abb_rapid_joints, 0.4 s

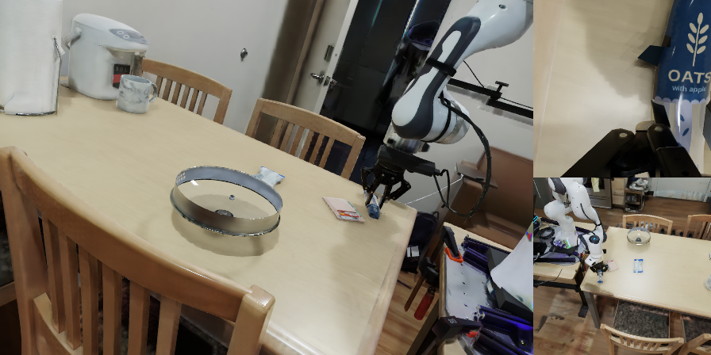R joints -34 23 -2 -152 7 175 34, 319 -252 13, 0 -1 -100, 97 24 0, 29. Camera 295 729 363, 31 -88 -37, -87 -42 27
MoveAbsJ [-34.3,22.7,-2.2,-151.9,6.6,175.1,34.1], vmax, fine, tool0;
g_MoveTo 28.8;

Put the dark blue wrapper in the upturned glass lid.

MoveAbsJ [-30.4,14.7,-5.4,-154.2,5.4,169.3,36.2], vmax, fine, tool0;
g_MoveTo 15.1;
